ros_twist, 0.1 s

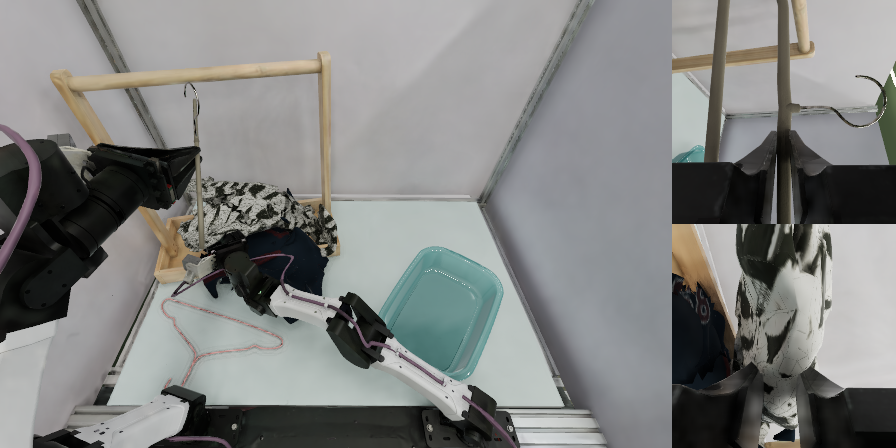R 438 291 181, 81 58 7, 7 -21 97, 23. L 270 218 557, 98 -17 -6, 3 -18 98, 11. Camera -111 -7 825, 67 0 -74, 1 -100 0

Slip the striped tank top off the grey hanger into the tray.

right_twist: {linear: {x: -0.001, y: 0.006, z: -0.013}, angular: {x: -0.06, y: -0.05, z: 0.02}}
right_gripper: {position: 0.000}
left_twist: {linear: {x: 0.000, y: 0.000, z: 0.000}, angular: {x: 0.00, y: 0.00, z: 0.00}}
left_gripper: {position: 0.000}
